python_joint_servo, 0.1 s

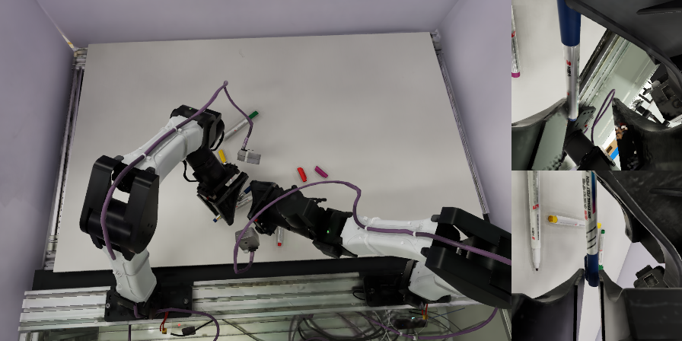R joints 61 94 36 28 3 -82, 246 45 90, 47 73 -50, 36 36 86, 13. L joints -24 113 78 -78 40 29, 184 116 95, -54 -47 -70, -48 -52 71, 48. Camera -9 60 884, 36 -2 -93, -5 -100 1
right.servo_j([1.060, 1.634, 0.621, 0.493, 0.050, -1.434])
right.gripper.move(0.013)
left.servo_j([-0.418, 1.971, 1.362, -1.364, 0.696, 0.503])
left.gripper.move(0.048)

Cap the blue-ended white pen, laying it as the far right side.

right.servo_j([1.106, 1.641, 0.629, 0.487, 0.008, -1.427])
right.gripper.move(0.000)
left.servo_j([-0.410, 1.999, 1.421, -1.332, 0.710, 0.484])
